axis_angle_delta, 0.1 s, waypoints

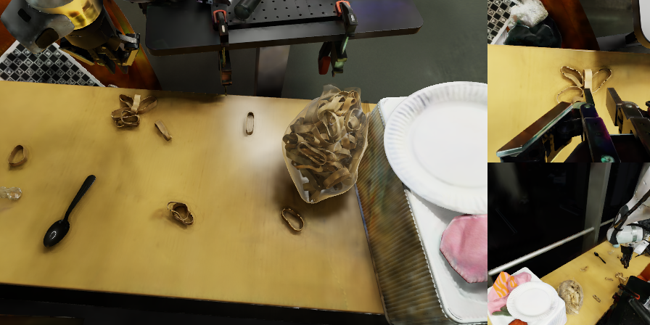R 392 -327 141, -26 1 -97, 7 100 -1, 20. Camera 853 -121 596, -46 4 -89, 8 100 1

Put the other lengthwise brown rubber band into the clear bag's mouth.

position: -0.8 0.3 -2.6; rotation: 0.87 0.05 0.49 0.3; gripper: 2.6
